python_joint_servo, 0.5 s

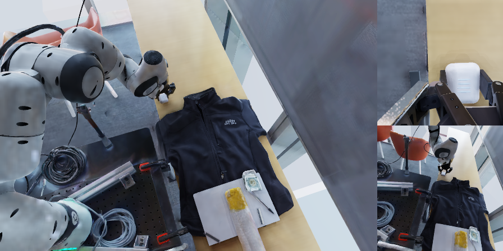R joints 58 57 -7 -100 27 162 118, 413 505 19, 3 14 -99, 100 2 3, 43. Camera 370 -139 1020, 11 41 -90, 96 -26 0
arm.servo_j([1.020, 0.991, -0.118, -1.738, 0.476, 2.827, 2.056])
arm.gripper.move(0.043)

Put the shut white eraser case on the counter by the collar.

arm.servo_j([0.998, 1.004, -0.097, -1.719, 0.490, 2.823, 2.045])
arm.gripper.move(0.003)
